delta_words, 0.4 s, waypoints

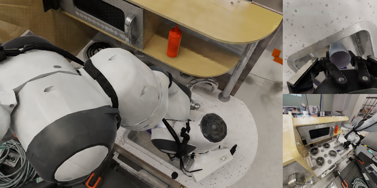R 135 929 300, -9 98 15, -85 0 -53, 49. Camera 913, 0 87 49, 100 0 0

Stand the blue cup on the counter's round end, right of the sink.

R left 1 tipaway 0 close 40
